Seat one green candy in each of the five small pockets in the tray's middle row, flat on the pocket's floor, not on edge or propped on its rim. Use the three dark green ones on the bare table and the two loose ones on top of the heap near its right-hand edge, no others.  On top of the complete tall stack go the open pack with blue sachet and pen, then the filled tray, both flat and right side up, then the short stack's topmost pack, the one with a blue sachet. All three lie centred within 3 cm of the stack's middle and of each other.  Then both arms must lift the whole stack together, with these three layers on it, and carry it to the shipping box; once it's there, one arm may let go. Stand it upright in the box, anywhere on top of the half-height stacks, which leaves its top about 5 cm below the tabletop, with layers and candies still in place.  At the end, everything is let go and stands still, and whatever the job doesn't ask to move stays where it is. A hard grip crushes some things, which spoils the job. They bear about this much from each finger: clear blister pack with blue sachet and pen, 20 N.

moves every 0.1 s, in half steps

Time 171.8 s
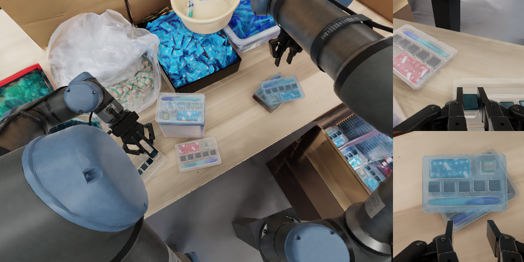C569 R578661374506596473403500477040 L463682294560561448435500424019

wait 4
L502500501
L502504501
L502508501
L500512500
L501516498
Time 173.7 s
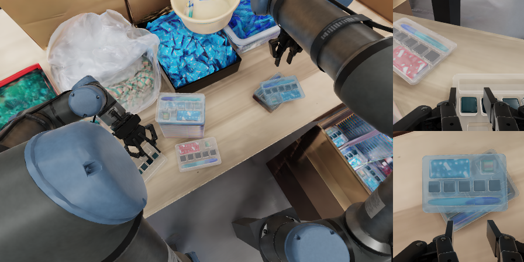C569 R578661374506596473403500477040 L463686294560561448435500424033

hold
L500480500
L500460500
L499436497505488506508
L495426496509476511508
L490450491517452526508
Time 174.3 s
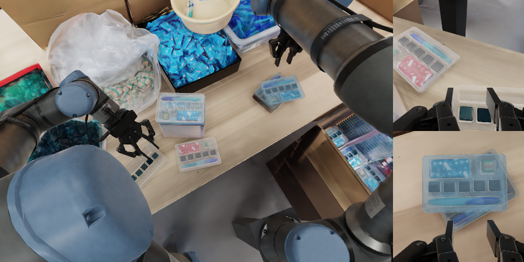C569 R578661374506596473403500477040 L463675293561566457443499418041

L485480487520436536500
L484502484518424543500
L482502484515424547500
L480502483508422549500
L479502481503422549500
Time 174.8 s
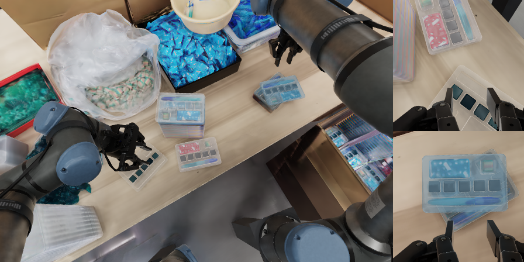C569 R578661374506596473403500477040 L459674290549587495491500400041

L479502481495422549500
L481502479489424549500
L481502479483424547500
L480500477480422544500
L482516478475428538500
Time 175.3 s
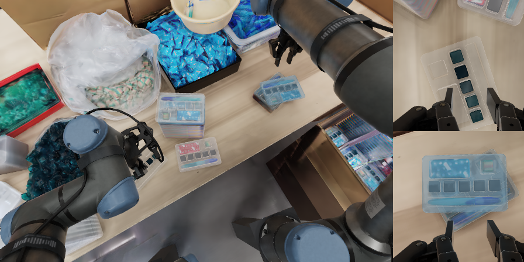C569 R578661374506596473403500477040 L454674285507600504556499417041

L486530479475436532500
L491552489481458521500
L494562494490476512500
L497546497497492503500
L499520496
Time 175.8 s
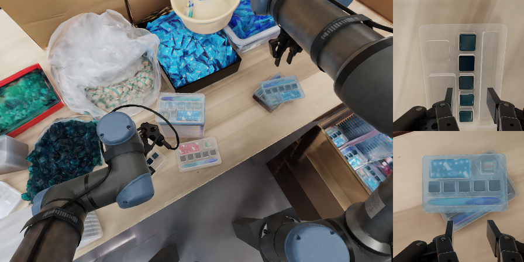C569 R578661374506596473403500477040 L452684283495600494575500434041

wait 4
L500504500
L500508500497498501500
L499516502
L499520502
L499526502
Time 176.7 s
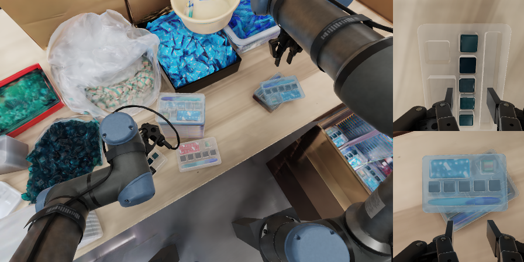C569 R578661374506596473403500477040 L452687283494600493576500435041

L500530500
L500524500
L500514500
L500506500500500500482
L500504500500500500482
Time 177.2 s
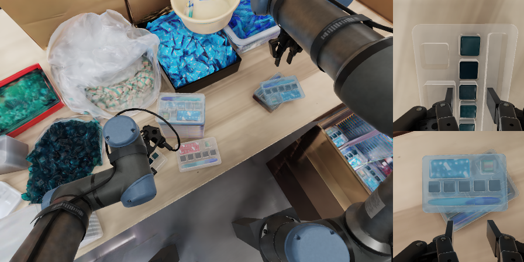C569 R578661374506596473403500477040 L452690283494600493576500435041

L500502500500500500482
L500502500500500500492
L500502500500500500492
L500502500500500500492
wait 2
L501496498
L501492498
L501468498
L499446502
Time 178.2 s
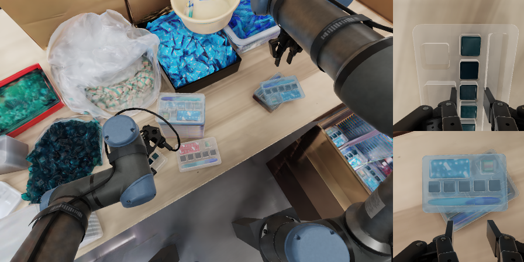C569 R578661374506596473403500477040 L452688283494600493576500435031

L499414504
L499398502
L499386504
L501384504500502500490
L511384518500510500490
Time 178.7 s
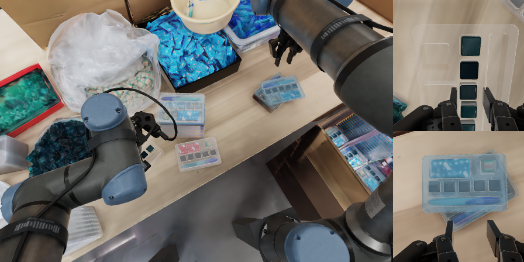C569 R578661374506596473403500477040 L452664284494600492576499435031

L522384530500518500490
L541394555500534500490
L556404570500544500490
L568432584500552500490
L569454587502552501490
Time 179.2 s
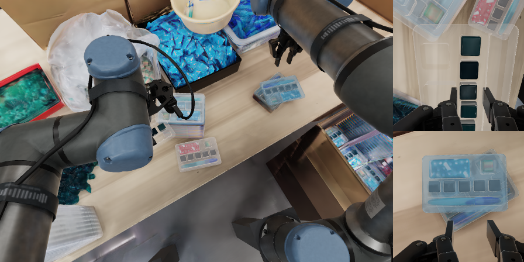C569 R578661374506596473403500477040 L463643298492600495553499415031

L571482587500554500490
L571492587500556500490
L571500589500554500490
L569498589503554499490
L558506575501546498490
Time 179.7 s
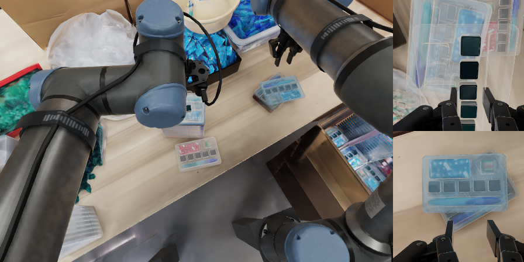C569 R578661374506596473403500477040 L479642317491600499513500401031

L550512562500538500490
L532530539500522500490
L518540522500512500490
L506532508
L503514503
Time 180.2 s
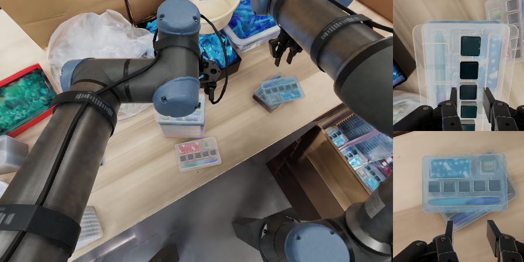C569 R578661374506596473403500477040 L485648324492600499499499400031

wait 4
L500502500
L500508500
L500514500502502501490
L501518498
L501518498
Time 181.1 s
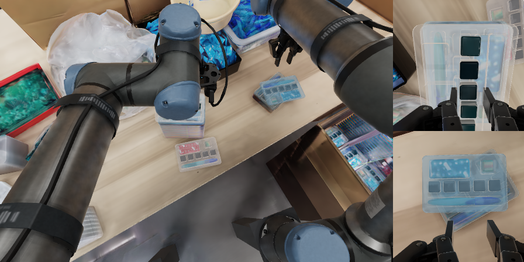C569 R578661374506596473403500477040 L485650324491600500498500400031

L501512498
L501508498
L501504498500500500514
L500502500500500500508
L500502500500500500508
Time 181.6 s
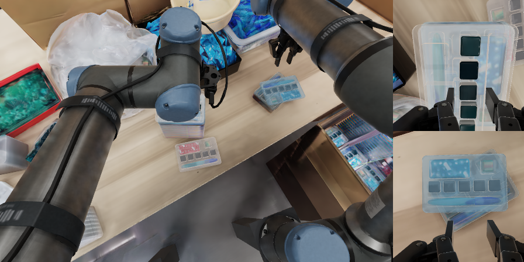C569 R578661374506596473403500477040 L485651324491600500498500400039

hold
hold
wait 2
R503500499502502501490 L500478500
R503500499502504501490 L500454500
R512498495503520499490 L508450502
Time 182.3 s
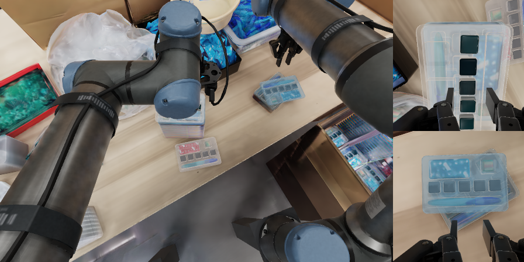C569 R578661374505596473402500479031 L485647324491600500498500400039

R519498493503532499500 L515464505
R531498487503552499500 L551486518500494494490
R536500484504562501500 L580494531499492491490
R541498482504570501500 L614500544500488487490
R541498482504572501500 L624500547500488485500
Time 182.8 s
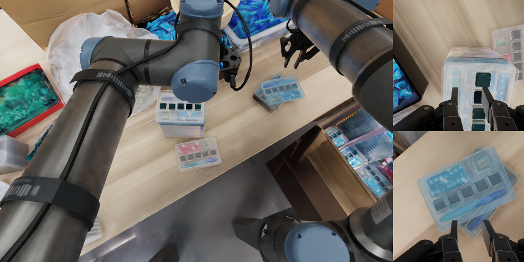C569 R586661371494597475403500522030 L501644330497600500503500400030

R541498482503572499500 L633500550501486484500
R541500483503572499500 L633500550500488485500
R543500484503572497500 L634504548500488485500
R543500484503572499500 L632508548500488485500
R543498482503572497500 L631538550501488484500
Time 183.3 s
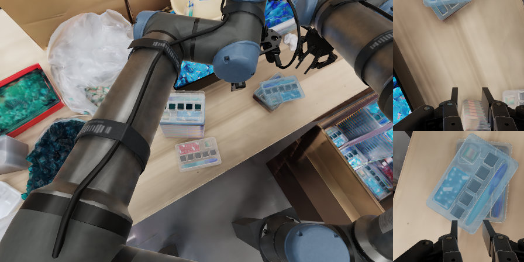C569 R595661367484597484430500572030 L531645342509600501513500401030

R543498482503572499500 L633564552502488486500
R541514483503568497500 L629600549502488486500
R538530485503564499500 L627614548502488486500
R527560487501548498500 L597616537502490488500
R521574492501536498500 L571606527502492492500
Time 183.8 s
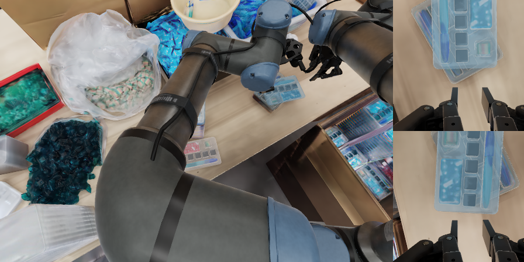C569 R603668364480598494471500596030 L558668352519598504522500402030

R510566495500518500500 L532570512
R506544495500508500500 L516544503
R501518498 L500514500
R500510500 L500506500
hold
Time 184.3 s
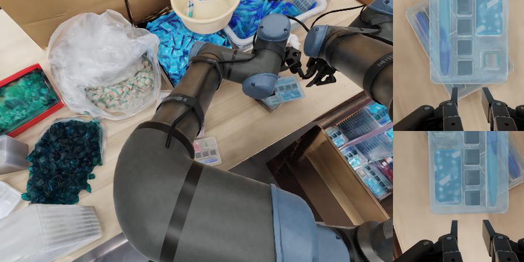C569 R604675363480598495477500597030 L561675353520598505523500403030

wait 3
R500504500 L498504499
R498504499 L498504499
R498512499 L498512499
R496518501 L498518499
R498528499 L497526501
R498530499 L497528501
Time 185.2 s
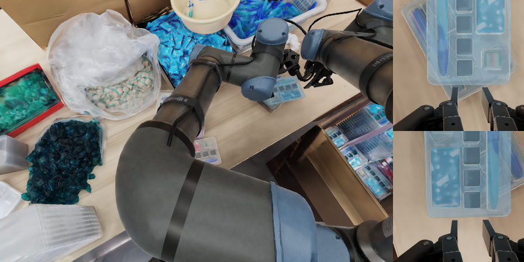C569 R604679364480598495477500597030 L561678353520598505523500403030

R501524498 L497524501
R500516500 L498518499
R496508499 L502508501
R494506498 L506504500
R492502498 L508500500
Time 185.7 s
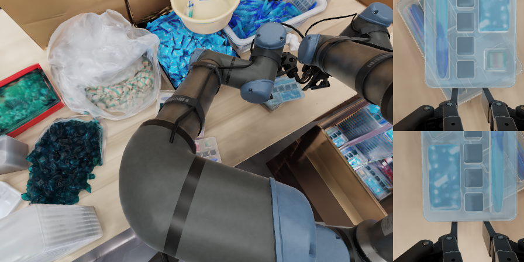C569 R603682363480598495477500597030 L561681353520598505523500403030

R494500498 L509498499
R494498498 L506498500
R494498498 L506498500
R496498499 L506500500
R496498499 L506500500
R496498499 L506498500
R496498499 L506498500
R496498499 L506498500
R496498499 L504498499
R496498499 L504498499
R496498499 L504498499
R496498499 L504498499
R496498499 L504498499
R496498499 L504498499
R496492499 L504494499
R496488499 L504488499
R494462498 L504462499
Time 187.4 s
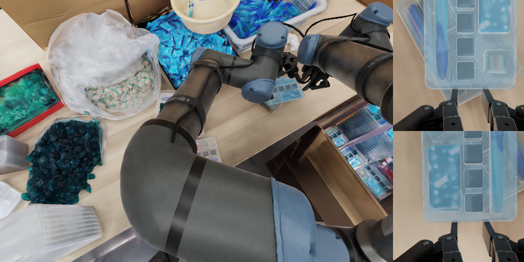C569 R603681363480598495477500597030 L561681353520598504523499403030

R494438500 L504436499
R480408496 L490406497
R465396491 L476392490
R432384477500502500500 L441382481501504498500
R410384467500504500500 L420382475501506498500
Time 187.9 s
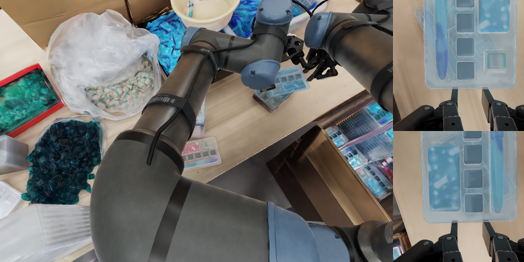C569 R596660360481598495478501597030 L554660350520598504522499403030

R387396458499506502500 L396394470501508498500
R384412455501506503500 L393408467501506498500
R380442454501508503500 L389438465501508498500
R381464452500508500500 L389462465501508498500
R381486452499508502500 L389484467501510498500
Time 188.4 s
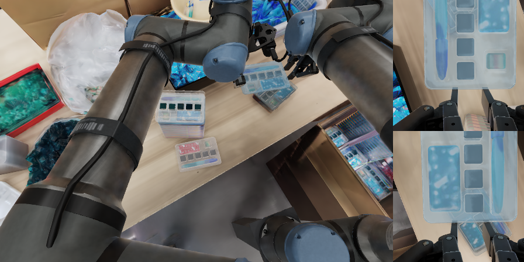C569 R570646351481598496483500599030 L528645343520598502517499401030

R381492452499508502500 L389490467501510498500
R381496452501510503500 L389496467501510498500
R380496454500510500500 L389496465503510499500
R379496452502510501500 L389496465501510498500
R381496452499508502500 L391496468501510498500
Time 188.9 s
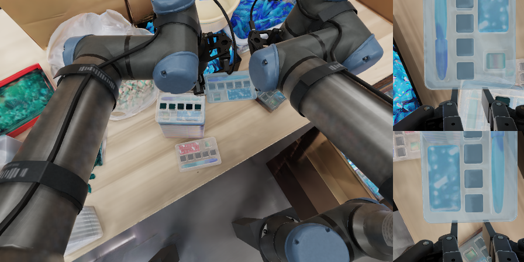C569 R544645340481598498491500600030 L501645336520598501509499400030

R381494452501510503500 L391496468501510498500
R381494452499510502500 L391496468501510498500
R379496452501510503500 L391496468501510498500
R381496452499510502500 L391498468501510498500
R394496456501508503500 L405498470501510498500
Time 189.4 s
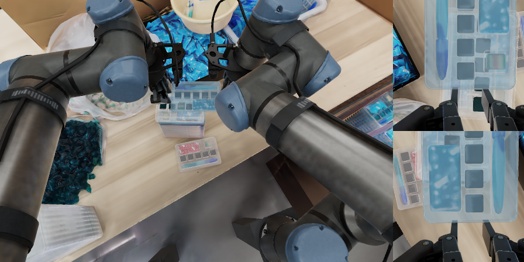C569 R518645329480598499499500600030 L475644329521598500501499400030

R409494463500508500500 L420498475500510500500
R443496476 L452498485
R464494487 L473498492
R487496496 L495498496
R490496499
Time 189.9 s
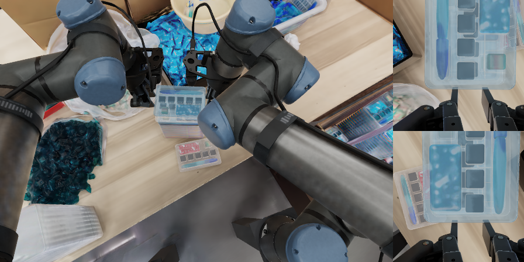C569 R509645325481598500502500600030 L466644326520598499498499400030

R494496500 L505500497
R494496500 L505500497
R494496500 L504498499
R494496500 L504498499
R496496501 L504498499
R496496501 L504498499
R496496501 L504498499
R494496500 L504498499
R494496500 L504498499
R494496500 L504498499
R494496500 L504498499
R494498500 L504502499
R494502500 L504504499
R496510501 L504512499
R496518499 L504520499
R496516499 L504520499
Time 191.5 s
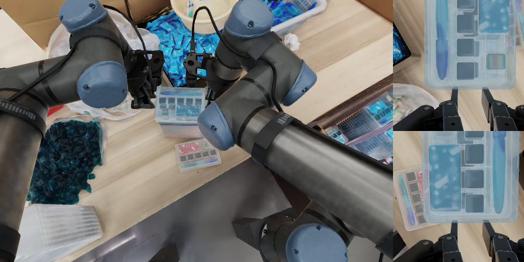C569 R509647325481598500502500600030 L466647326520598499498499400030

R496508499 L504512499
R498502499 L500504500
R503500499 L496502499
R506500500 L492502500
R513500500 L487500500
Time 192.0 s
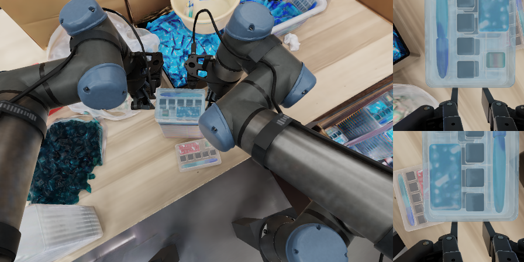C569 R509649325480598500502500600030 L465648326521598499498499400030

R510500501 L489500501
R504498499 L494500500
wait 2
R503498499501500503500 L498500499501500498500
R504498499501500504500 L496500499501500496500
R510500507503490511500 L492500491507490492500
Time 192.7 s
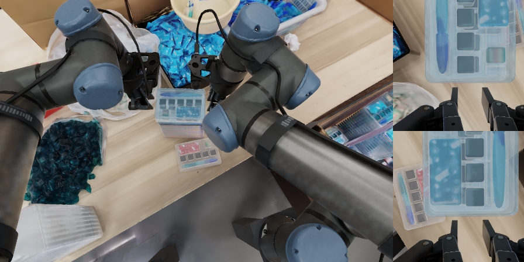C569 R510648325479598500502500600030 L464648326522598499498500400030

R514500517506480514500 L488500484512480487500
R514512536510462516500 L489512467523462488500
R508524547513448512500 L493522456530450493500
R502546555515440511500 L502544446534442500500
R494558553516442509500 L510556449532442506500
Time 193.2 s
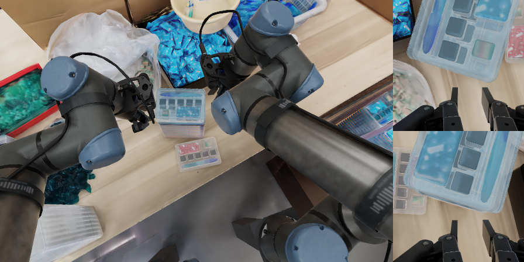C569 R512654334468595499468490594030 L462654317523594527531519407030

R488566538511458505500 L516564463523458507500
R485562522508472502500 L519560481515472507500
R484540503504488501500 L517540499505490504500
R485526495 L518524503
R480508490 L518506508
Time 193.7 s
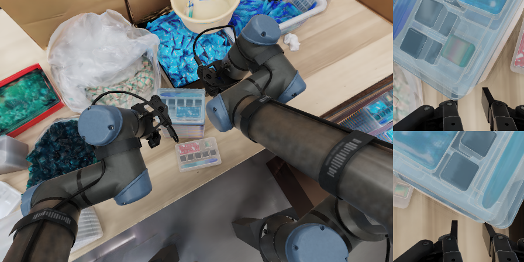C569 R509663337466594498452484587030 L466664314514592537545528415030

R476504488 L524502512
R480500490 L520498510
R488500492 L512498508
R495500496 L505498504
R495500496 L505498504
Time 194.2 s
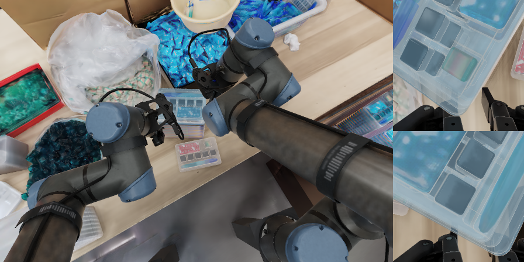C569 R506664336467594499453485587031 L468664315513592537546528415030

R495500496 L507498504
R495498496 L508498502
R497498497 L508498502
R497498497 L508498502
R495498496 L506498502
R495498496 L506498502
R495498496 L506498502
R495498496 L506498502
R495498496 L506498502
R495498496 L506498502
R495498496 L506498502
R497498497 L506498502
R496498499 L506498500
R496496499 L506496502
R496494499 L506494502
R494486498 L505486504
R494478500 L503476503
R494468500 L503468503
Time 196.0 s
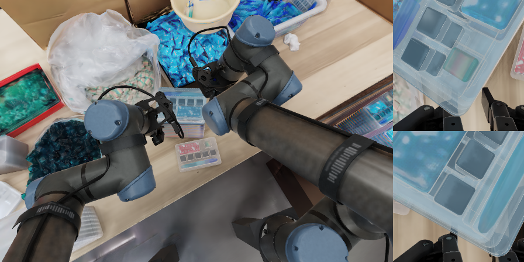C569 R506662336467594498453485587031 L468662315513592537545528415030

R494466500 L503466503
R496466499 L505468504
R494470500 L505472504
R494480498 L506480502
R494486500 L506488502
